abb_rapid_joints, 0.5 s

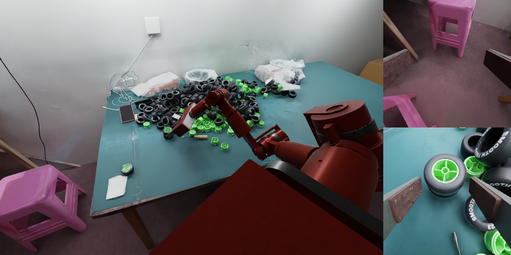R joints 135 -63 -95 -76 47 85 -28, 613 -367 39, 55 32 -77, 51 -86 0, 60. L joints -79 -88 103 -102 17 43 -22, 548 409 -123, 76 2 -65, 2 -100 0, 94. Torso joints 576. Base. Head -42 42. Camera 96 -39 611, 55 -50 -67, -67 -74 0
T_ROB_R: MoveAbsJ [135.1,-62.8,-95.3,-75.8,46.8,85.3,-27.9], vmax, fine, tool0;
T_ROB_R: g_MoveTo 60.0;
T_ROB_L: MoveAbsJ [-78.5,-88.1,103.4,-102.0,17.3,43.2,-21.5], vmax, fine, tool0;
T_ROB_L: g_MoveTo 94.0;
Set_torso [575.6];
Set_base [0.0,0.0,0.0];
Set_head [-42.0,42.0];

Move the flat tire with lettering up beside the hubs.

T_ROB_R: MoveAbsJ [135.4,-60.6,-93.9,-81.4,46.7,91.1,-22.7], vmax, fine, tool0;
T_ROB_R: g_MoveTo 59.5;
Set_head [-41.9,42.0];
